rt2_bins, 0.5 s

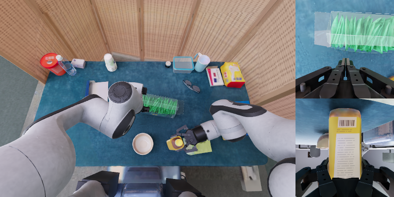R 298 -157 97, -41 87 -28, -90 -43 -1, 55. L 439 51 159, 15 -9 -98, -8 -99 8, 1. Camera 242 -10 829, 37 3 -93, 10 -99 1

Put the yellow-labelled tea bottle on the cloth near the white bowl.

0 128 128 128 128 129 129 211 128 128 128 128 128 128 255
